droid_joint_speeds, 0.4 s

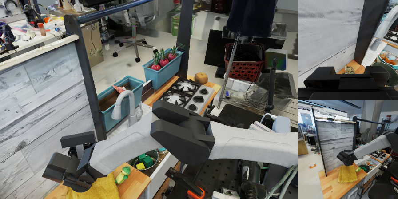R joints 33 173 133 -20 60 54, 558 212 166, 69 -58 -44, -63 -77 3, 28. Camera 132 436 777, 47 -63 -61, -80 -60 0

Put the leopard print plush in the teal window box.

[0.00, 0.00, 0.00, 0.01, 0.00, 0.00, 1.00]
